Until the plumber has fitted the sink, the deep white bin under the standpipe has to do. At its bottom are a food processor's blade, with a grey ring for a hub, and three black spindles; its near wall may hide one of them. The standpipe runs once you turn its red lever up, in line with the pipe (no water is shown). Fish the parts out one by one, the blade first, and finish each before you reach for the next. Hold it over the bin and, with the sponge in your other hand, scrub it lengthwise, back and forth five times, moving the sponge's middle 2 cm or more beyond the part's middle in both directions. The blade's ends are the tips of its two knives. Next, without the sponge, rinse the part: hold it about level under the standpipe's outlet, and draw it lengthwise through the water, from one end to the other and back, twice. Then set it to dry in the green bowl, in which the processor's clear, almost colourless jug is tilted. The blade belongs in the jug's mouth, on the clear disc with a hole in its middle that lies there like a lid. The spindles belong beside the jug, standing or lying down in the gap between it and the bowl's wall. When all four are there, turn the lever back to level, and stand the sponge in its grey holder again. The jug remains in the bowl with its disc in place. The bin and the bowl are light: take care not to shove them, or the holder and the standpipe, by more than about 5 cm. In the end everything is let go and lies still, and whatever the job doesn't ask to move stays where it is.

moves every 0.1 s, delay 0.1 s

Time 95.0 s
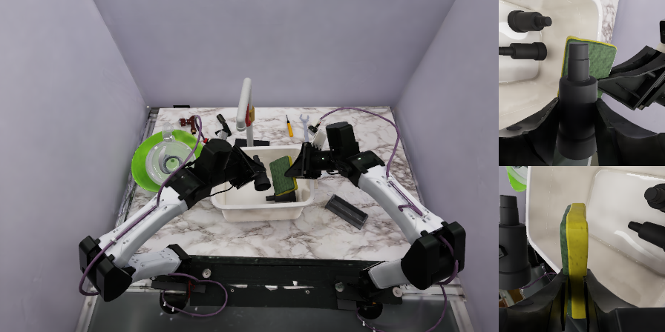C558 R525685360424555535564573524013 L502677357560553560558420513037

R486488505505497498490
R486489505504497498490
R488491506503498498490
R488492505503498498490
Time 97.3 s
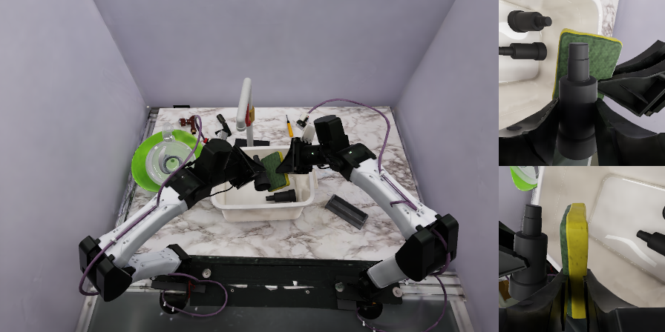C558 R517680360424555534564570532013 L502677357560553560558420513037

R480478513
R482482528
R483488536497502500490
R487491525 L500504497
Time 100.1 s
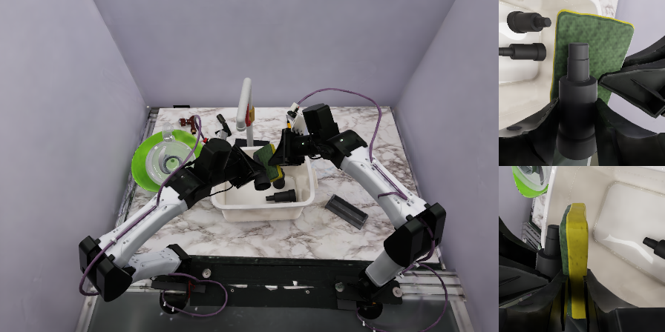C558 R513676362425558533567568530013 L501677357560552561558419513037

R508499463500500503490
R507497464501501504490
R505497462500501504490
R500498482499500504490
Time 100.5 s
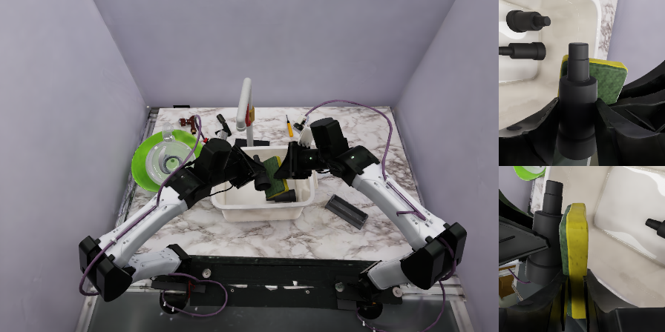C558 R516677351426559533567567531013 L502677357560552560558419513037

R494493506500500504490
R488491531500500505490
R484489543500500504490
R483486547501499505490
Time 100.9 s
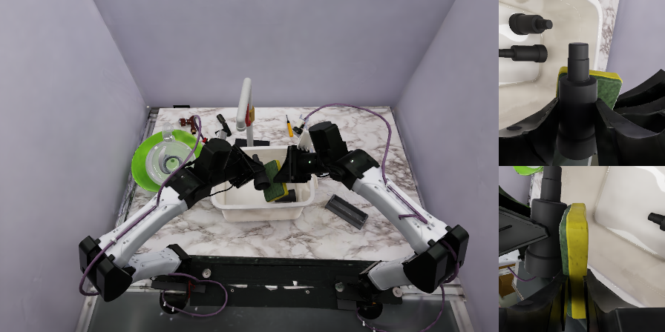C558 R514677355426560532568568529013 L501677358559553562558420513037

R488484532502499505490
R489484530502498505490
R489483530502498505490
R490485526502498504490
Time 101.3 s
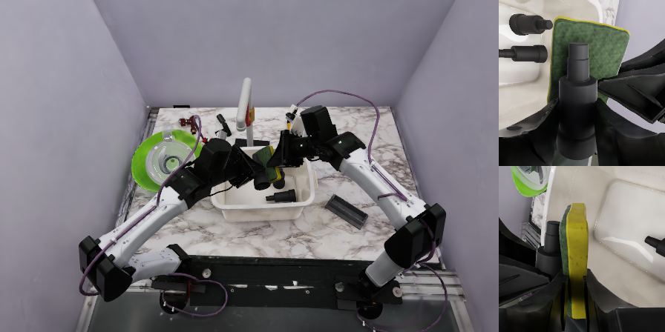C558 R511676365426559533567568529013 L501677358559552562558420513037

R498490503502498505490
R506494474501498505490
R509494472501498505490
R511493463501499505490
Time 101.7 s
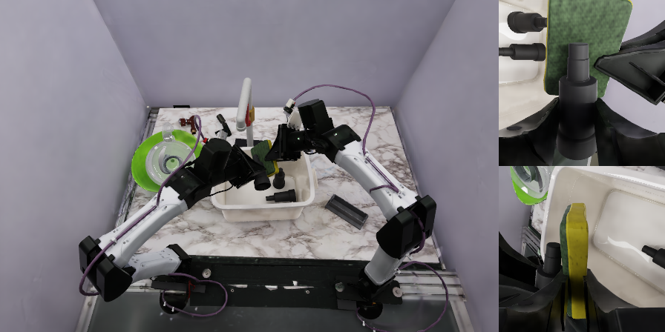C558 R511677368426559532568568529013 L501677357560552561558419513037

R509491462502499505490
R511500453501499504490
R508500462500499503490
R507497464500500504490
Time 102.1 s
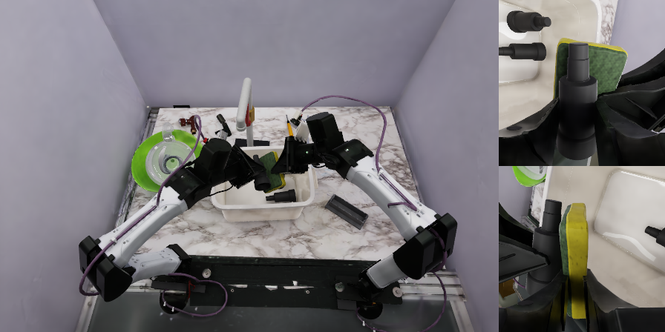C558 R515677355425559532567568531013 L502677357560552560558419513037

R505496462500501504490
R500498482499501504490
R495494505500500504490
R488490531500500505490
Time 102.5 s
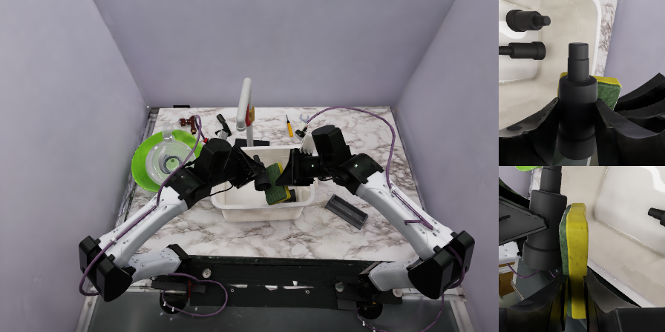C558 R517677348426559533567567531013 L502677357560552560558419513037

R484489543500500505490
R483486547501500505490
R488484532502499505490
R489484530503498505490
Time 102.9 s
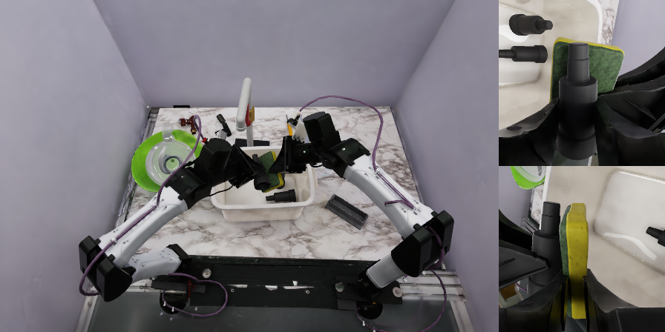C558 R512677361426559533567568529013 L501677358559552562558420513037

R488483531502498505490
R491485525502498504490
R498490503502498505490
R506494475501498505490
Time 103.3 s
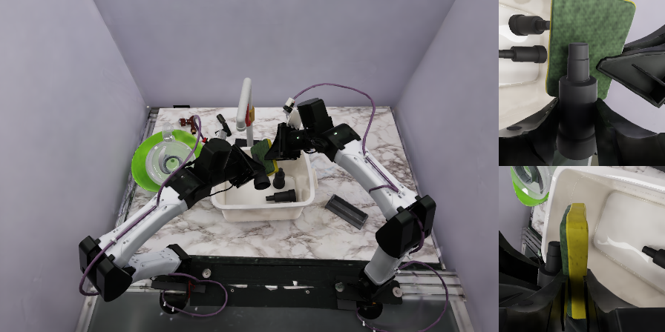C558 R509675370426559533567568529013 L501677358559552561558419513037

R509494472501498505490
R512493464501499504490
R510491462502499505490
R512500454501499504490
